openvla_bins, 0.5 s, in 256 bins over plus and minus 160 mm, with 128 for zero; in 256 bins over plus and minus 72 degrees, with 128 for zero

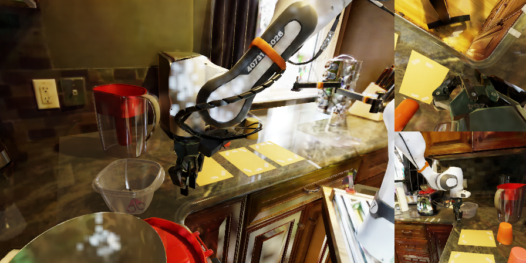R -24 156 626, 0 93 36, -53 30 -79, 32. Camera 416, 4 -93 -37

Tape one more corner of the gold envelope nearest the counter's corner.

140 159 53 130 66 103 94
